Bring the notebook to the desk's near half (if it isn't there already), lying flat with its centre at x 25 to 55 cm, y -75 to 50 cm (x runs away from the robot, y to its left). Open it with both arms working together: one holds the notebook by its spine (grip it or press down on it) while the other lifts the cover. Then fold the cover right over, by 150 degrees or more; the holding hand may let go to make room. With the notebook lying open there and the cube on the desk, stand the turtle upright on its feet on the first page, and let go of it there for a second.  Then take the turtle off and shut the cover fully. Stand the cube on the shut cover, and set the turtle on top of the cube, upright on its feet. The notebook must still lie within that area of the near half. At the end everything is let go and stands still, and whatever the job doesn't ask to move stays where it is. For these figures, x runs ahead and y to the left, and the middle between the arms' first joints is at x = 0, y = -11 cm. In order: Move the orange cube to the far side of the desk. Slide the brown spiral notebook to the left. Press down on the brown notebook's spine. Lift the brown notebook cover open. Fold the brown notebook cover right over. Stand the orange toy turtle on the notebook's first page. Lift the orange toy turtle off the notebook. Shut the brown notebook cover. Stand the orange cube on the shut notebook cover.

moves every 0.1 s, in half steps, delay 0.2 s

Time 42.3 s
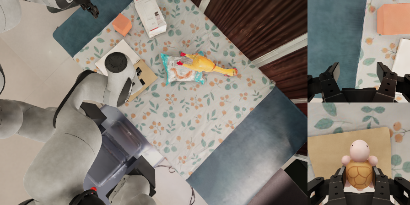C586 R471720293501600501418501442038e453594195 L425704368500600499579499439060e400581269

R418560622496484501490
R428576610497490503490
R447586586495494504490
R460590569495498504490
R477584548496500506490
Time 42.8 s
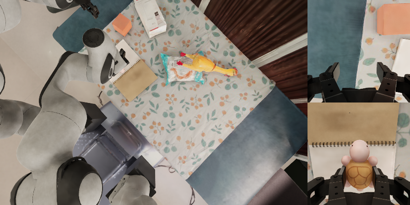C586 R454725313502600502425503434038e446607206 L425704369500600499579499439060e400581269

R487574534498500505490e506560547
R491560524498500507490
R493548522498500507490
R495532521
R495524521
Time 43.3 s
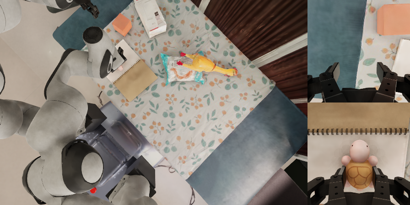C586 R450736317502600499426501433038e444617213 L425704369500600499579499439060e400581269

R494520519
R495520517
R495520517501500504540
R497520516501500504540
R498516511501500504540
